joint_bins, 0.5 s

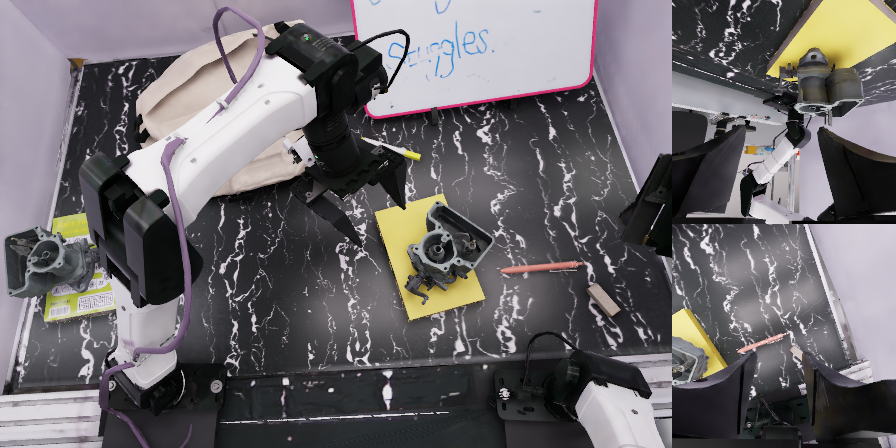R joints -15 45 55 -55 -1 0, 205 -362 223, 68 -20 -71, -26 -96 2, 53. L joints -41 125 118 -90 24 -84, 232 -25 164, -33 -25 -91, 69 -72 -5, 81. Camera 9 -19 717, 36 8 -93, 2 -100 -8

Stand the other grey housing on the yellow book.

128 128 128 128 128 128 157 130 125 126 122 127 130 242
